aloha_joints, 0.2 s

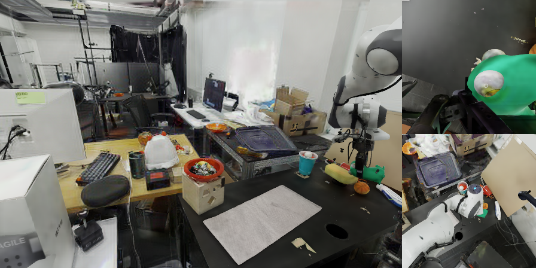R joints -3 60 -46 -108 51 133 98, 360 -434 156, -18 4 -98, 7 -100 -5, 58. Camera 245 601 618, 72 -61 -35, -64 -77 1
[-0.046, 1.045, -0.805, -1.877, 0.891, 2.330, 1.706, 0.67]

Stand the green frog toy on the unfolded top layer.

[0.029, 0.843, -0.793, -2.060, 0.947, 2.350, 1.603, 0.20]
